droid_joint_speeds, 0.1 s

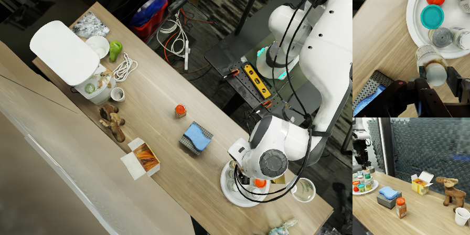R joints 27 3 -1 -123 0 126 66, 489 241 204, 0 1 -100, 64 77 1, 27. Camera 677 96 1165, -12 -15 -98, -78 62 0

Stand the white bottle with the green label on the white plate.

[0.07, 0.14, 0.04, 0.24, -0.01, -0.10, 0.10, 1.00]
